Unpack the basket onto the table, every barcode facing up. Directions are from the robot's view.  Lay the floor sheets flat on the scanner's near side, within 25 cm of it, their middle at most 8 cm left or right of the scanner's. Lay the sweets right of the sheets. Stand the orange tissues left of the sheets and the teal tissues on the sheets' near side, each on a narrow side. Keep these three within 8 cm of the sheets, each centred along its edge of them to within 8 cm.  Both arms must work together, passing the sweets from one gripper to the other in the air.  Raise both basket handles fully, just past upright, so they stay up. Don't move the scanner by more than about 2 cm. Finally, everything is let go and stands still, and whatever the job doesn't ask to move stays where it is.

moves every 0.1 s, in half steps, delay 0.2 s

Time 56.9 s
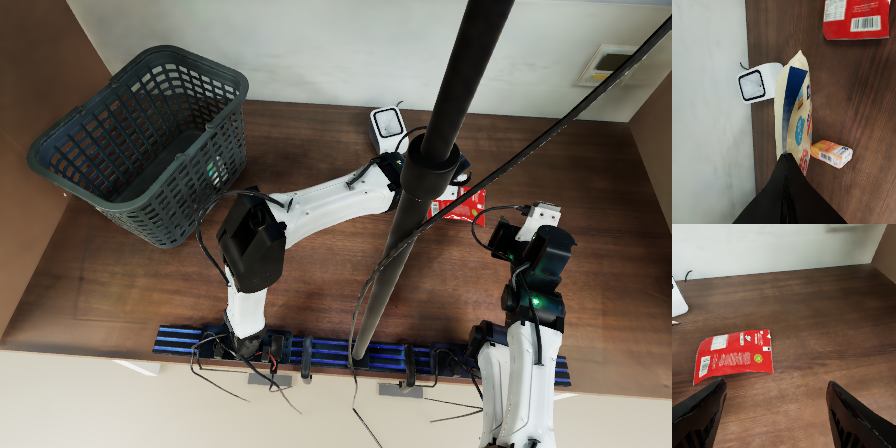C560 R595676358527542587596499471063 L537669384509568573500573432001

L475492518517488513500
L475486516514490509500
L480486512512490508500
L486486511509492504500
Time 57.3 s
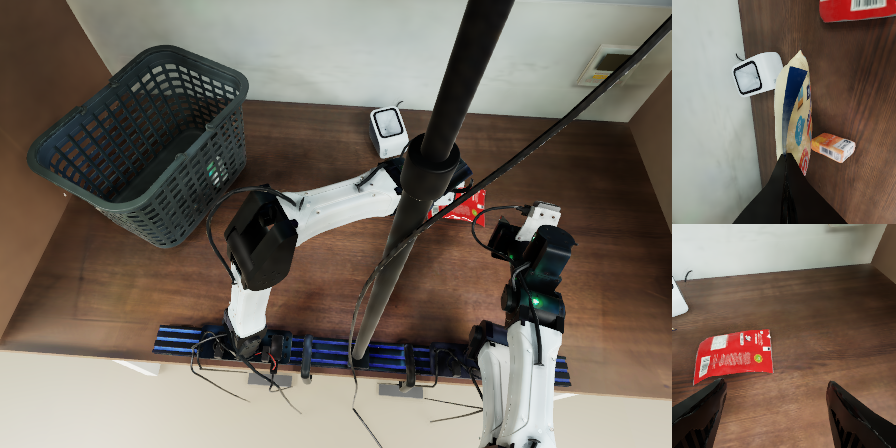C560 R595676358527542587596499471063 L535673385503567575496575434001

L491488508507494503500
L495492505
L498494502
L502496502
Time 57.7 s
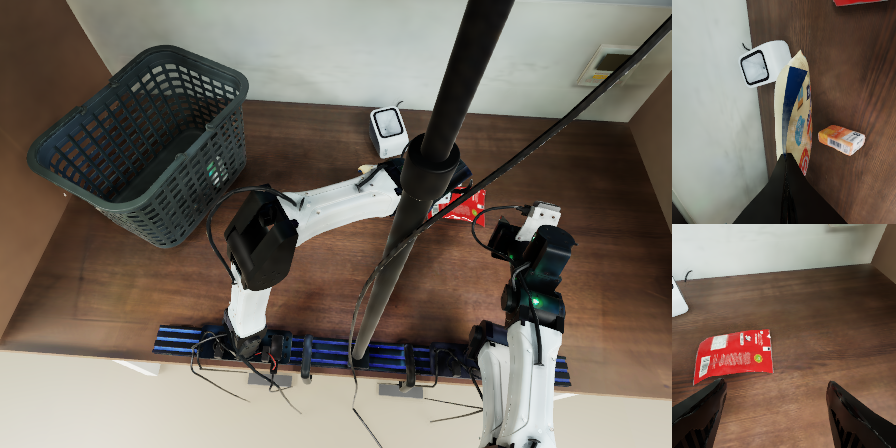C560 R595676358527542587596499471063 L533671386498563577495577437001

L502496502
L504496501
L504496501
L504496501
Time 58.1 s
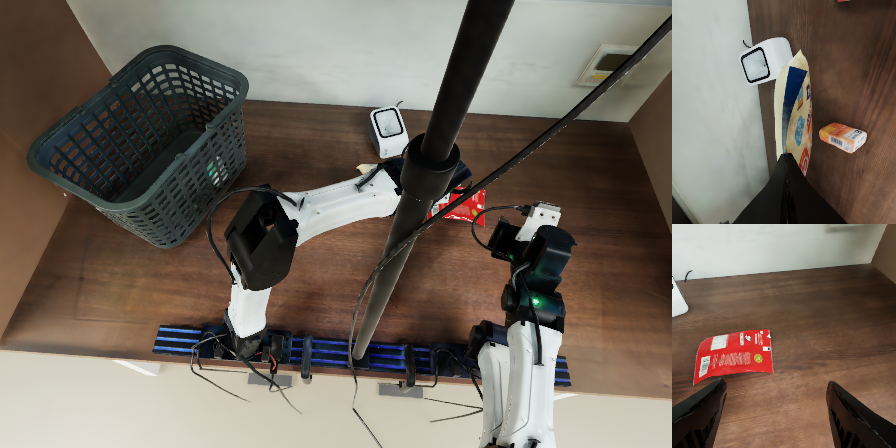C560 R595676358527542587596499471063 L533671386497563578495577437001

L504496501
L502498502
hold
hold
hold
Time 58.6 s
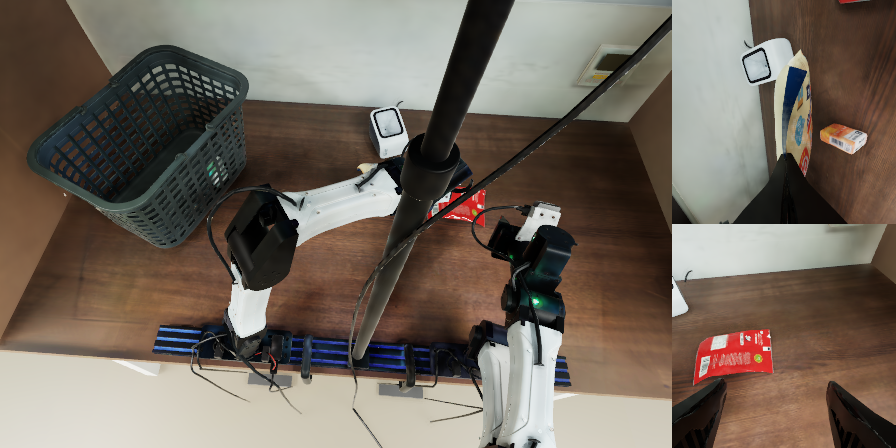C560 R595676358527542587596499471063 L533671386498563578495578437001

L502520500507506494500
L502540500514512489500
L488562490516514497500
L474560481513514505500
L476542483515510505500
L480532482515506505500
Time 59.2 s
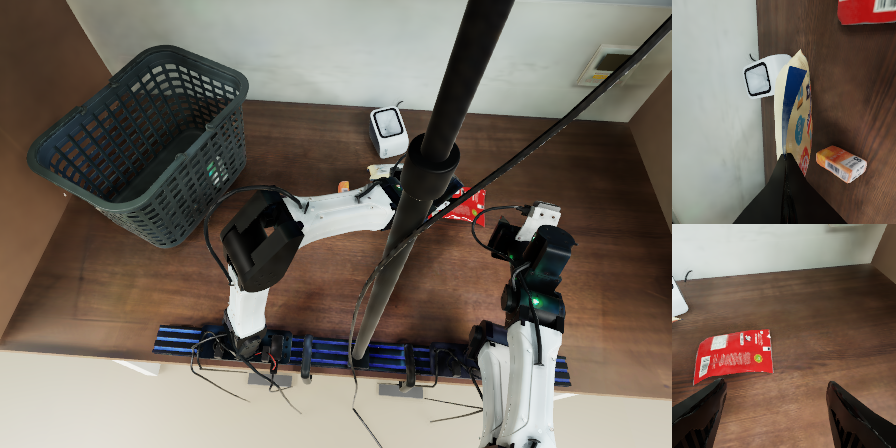C560 R595676358527542587596499471063 L536680387506557582500582443001

L480532474522504506500
L483538467528504504500
L479554459532502507500
L474572456533500511500
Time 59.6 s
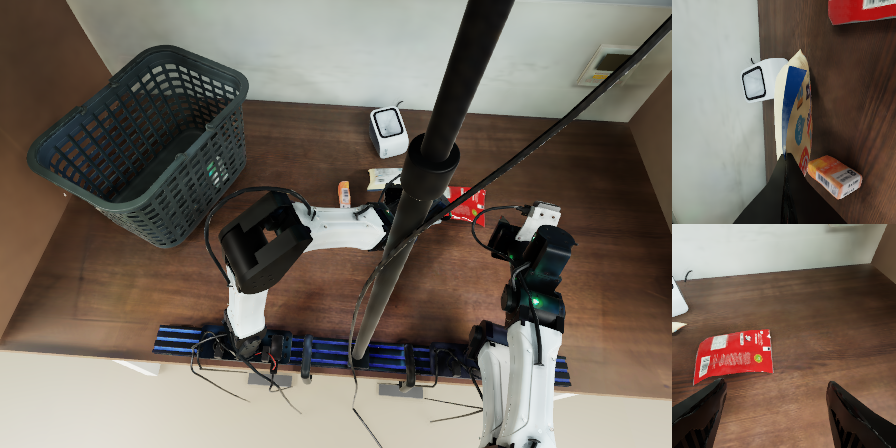C560 R595676358527542587596499471063 L536688386510548587501588452001

L471596457526498519514
L465618458518498527506
L466618464500498527500
L469616470485502526500
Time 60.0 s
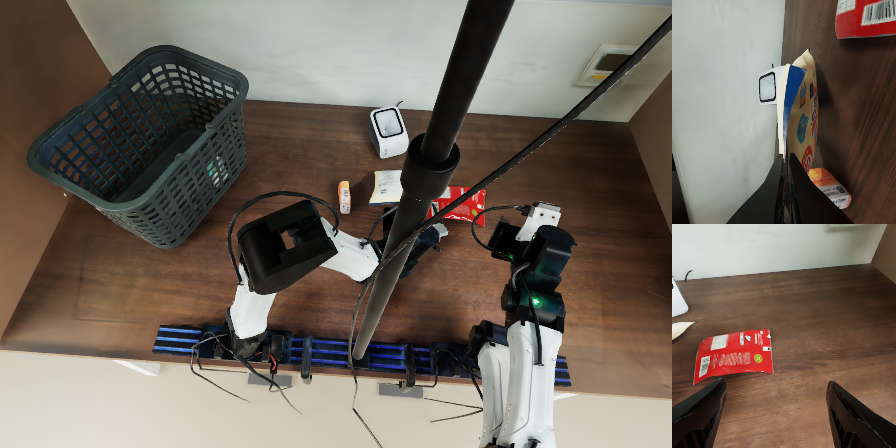C560 R595676358527542587596499471063 L537695380512528595508595471007

L477602476475504516505
L483598479467504509505
L492588483464506504508
L504566489466506495507
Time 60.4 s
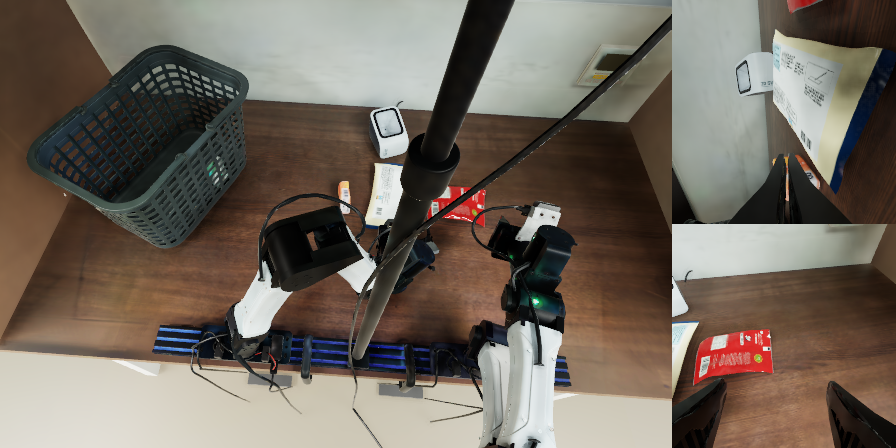C560 R595676358527542587596499471063 L533709377506533594497595467004

L505546493472506494520
L499538496476506495517
L497532486481506498516
L495528475482506500509
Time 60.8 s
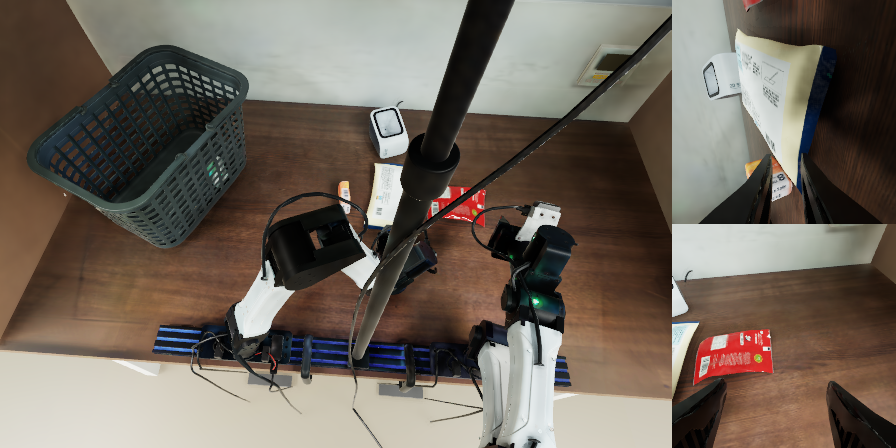C560 R595676358527542587596499471063 L533716376506544590497590456024

L496512462479506498508
L498494453477506497500
L508484461481506490500
L517484476488506484500
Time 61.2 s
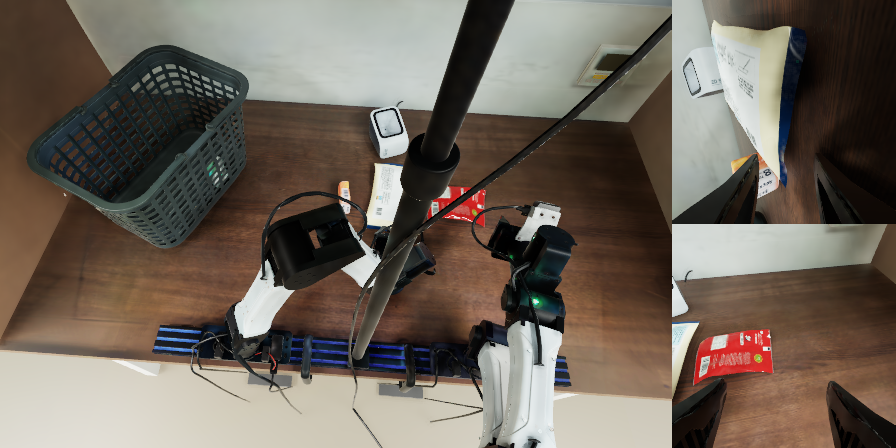C560 R595676358527542587596499471063 L530719374502551586493586450039

L509498484490506490500
L503508483489506496500
L501508484491506498500
L503506485491506496500
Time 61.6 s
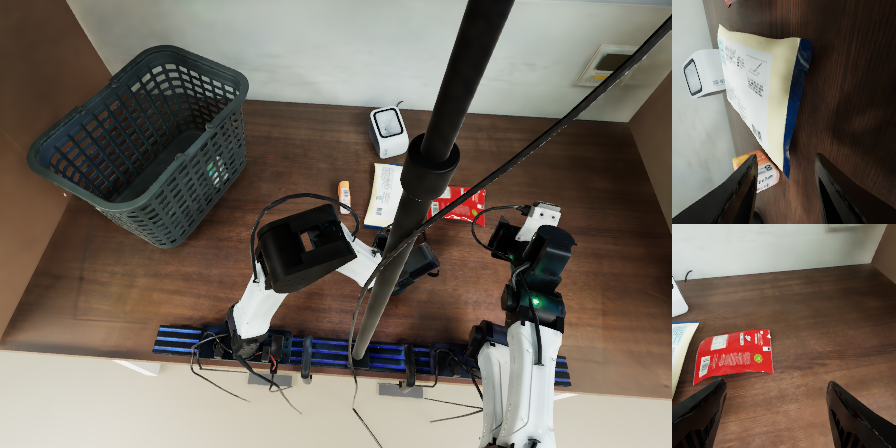C560 R595676358527542587596499471063 L532716372504552585496585448039

L501504487493506497500
L498506488494504499500
L492510491
L491512494
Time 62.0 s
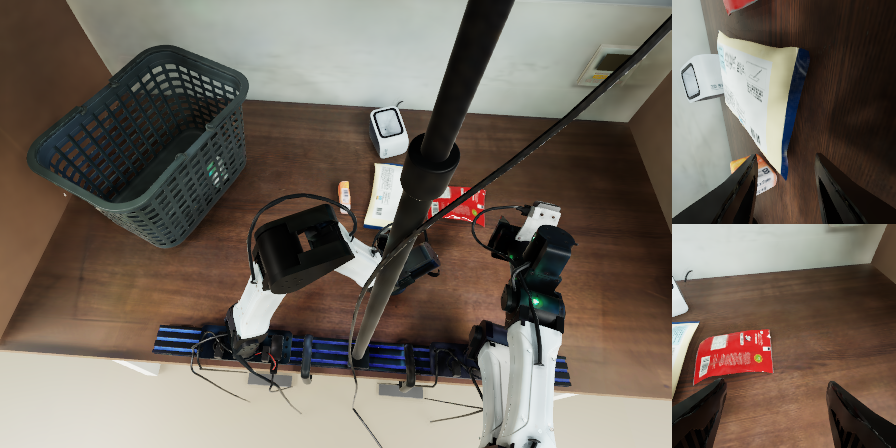C560 R595676358527542587596499471063 L533716371507554584498584446039

L491508498
L494504499
L496502499
hold
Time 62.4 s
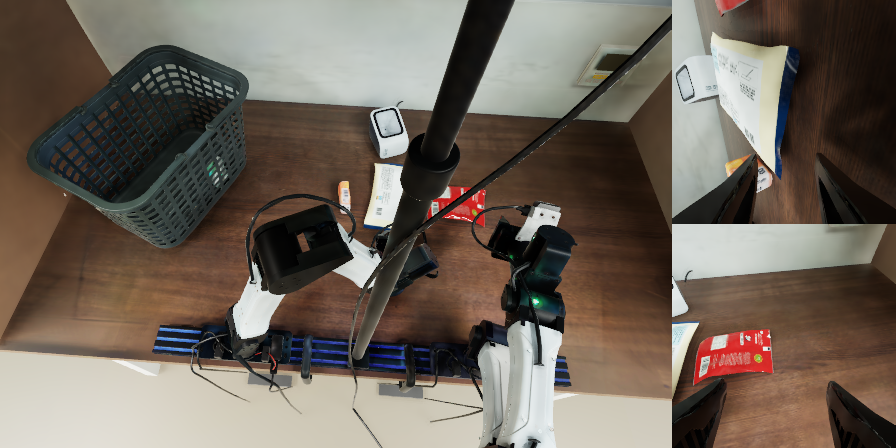C560 R595676358527542587596499471063 L532717370508556582497583444039

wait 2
L499480494
L498460488
L484438499499496488509
L470426514501490475509
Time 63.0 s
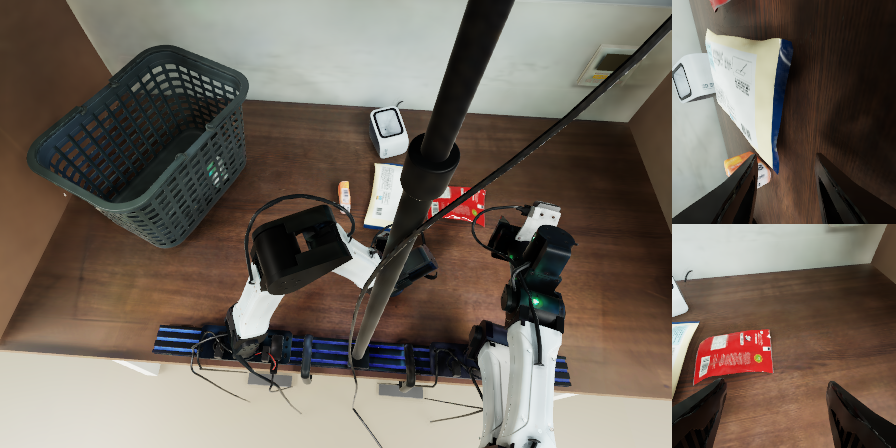C560 R595676358527542587596499471063 L531716369506557582494582443039

L432410529494480462520
L402404541487474458517
L389390546485470448524
L395386545484472442517
